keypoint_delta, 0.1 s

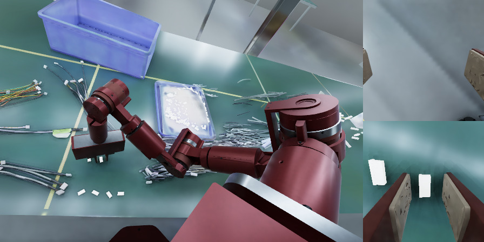R -94 638 262, 0 100 0, 93 0 36, 25. L -506 805 -176, -40 85 34, 66 1 75, 74. Base. Head -52 62. Camera 654, 25 77 59, 95 -31 0

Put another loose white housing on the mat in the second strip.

R501496500506500502497499499 L500500500500500500500500500 B500500500
